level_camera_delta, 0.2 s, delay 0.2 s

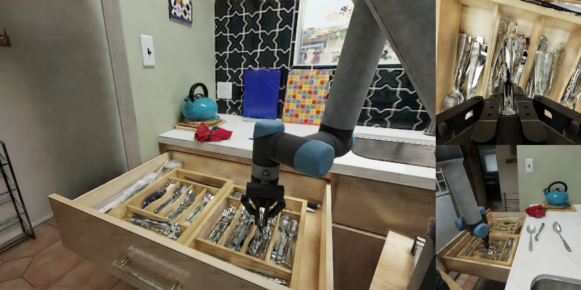R 126 421 519, -1 100 0, -98 -1 20, 10. Camera 301, 0 33 94, 100 1 0

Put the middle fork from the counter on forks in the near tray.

R503509497500503499490
